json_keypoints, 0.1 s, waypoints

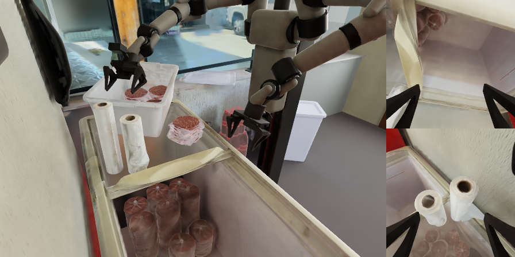R 682 -15 280, 54 62 -57, 76 -65 1, 90. L 369 249 131, 33 0 -94, -24 97 -8, 89. Base. Camera 790 716 538, -40 -76 -51, -89 46 0
{"right": {"points": [616.9, -89.2, 347.6, 640.5, 20.9, 278.9, 723.5, -50.6, 280.2]}, "left": {"points": [329.0, 248.1, 244.6, 355.6, 301.1, 127.0, 382.0, 196.1, 135.7]}, "base": [0.0, 0.0, 0.000]}

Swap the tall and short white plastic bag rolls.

{"right": {"points": [628.3, -90.7, 347.3, 650.2, 18.9, 277.5, 734.1, -51.1, 279.3]}, "left": {"points": [328.0, 247.5, 243.5, 355.6, 302.0, 126.5, 382.3, 196.0, 134.8]}}
